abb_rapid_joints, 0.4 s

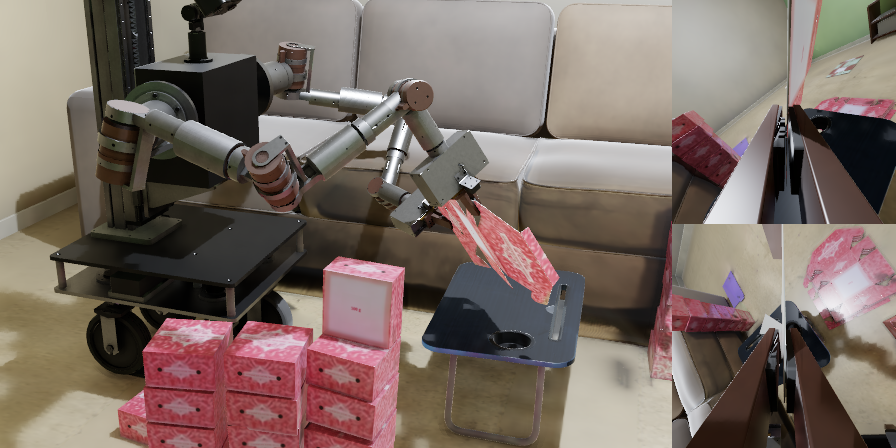R joints -14 67 50 -69 48 90 79, 685 -188 613, 51 22 -83, -50 -71 -50, 4. L joints 9 61 44 -99 40 68 -109, 572 113 466, 84 -54 -8, -50 -70 -51, 3. Camera 944 -1739 1142, -32 88 -34, 94 34 0
T_ROB_R: MoveAbsJ [-14.2,66.8,50.0,-69.3,48.0,90.4,79.4], vmax, fine, tool0;
T_ROB_R: g_MoveTo 3.9;
T_ROB_L: MoveAbsJ [9.4,61.1,44.4,-99.1,40.3,68.1,-109.3], vmax, fine, tool0;
T_ROB_L: g_MoveTo 3.2;

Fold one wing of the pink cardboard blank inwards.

T_ROB_R: MoveAbsJ [-11.6,67.8,47.6,-65.4,49.7,88.4,61.9], vmax, fine, tool0;
T_ROB_R: g_MoveTo 2.4;
T_ROB_L: MoveAbsJ [8.6,61.0,44.7,-99.3,40.0,66.7,-109.0], vmax, fine, tool0;
T_ROB_L: g_MoveTo 0.0;
